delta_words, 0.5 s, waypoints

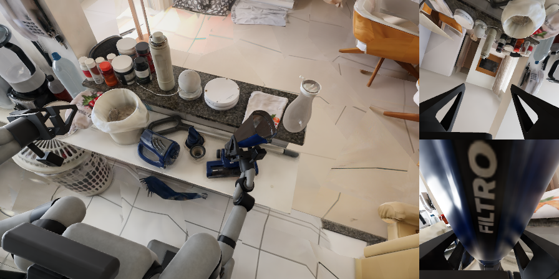R 127 834 529, -17 -32 93, 89 35 28, 73. L -378 488 392, 30 37 88, -92 34 18, 89. Camera 999, 0 85 53, 100 0 0

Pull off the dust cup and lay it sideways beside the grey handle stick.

R right 0 tipaway 0 close 41 L right 4 up 16 away 46 tipnear 12 cw 10 tipright 25
